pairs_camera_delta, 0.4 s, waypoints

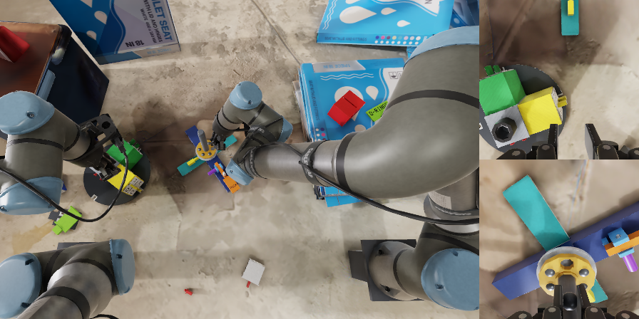R -94 -66 883, -35 34 87, 10 94 -32, 15. L -358 20 680, 1 31 95, 58 78 -26, 28. Camera 945, 1 -33 -94

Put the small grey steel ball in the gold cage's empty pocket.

R: position x=-1 y=+3 z=+8 grip=-15 | L: position x=+0 y=+0 z=+0 grip=+1
